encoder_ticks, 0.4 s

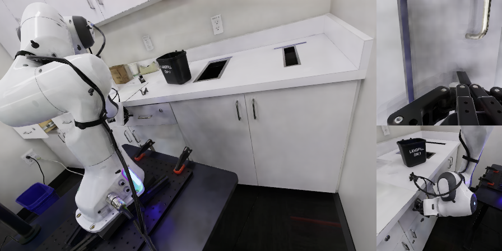R joints 50 55 11 -100 -116 131 57, 454 543 -109, 83 13 -54, -54 -8 -84, 0. Camera -150 -498 356, 62 59 -51, 52 -80 -29
2615,2676,2168,909,727,3537,2700,0

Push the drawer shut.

2608,2689,2157,932,694,3554,2706,0
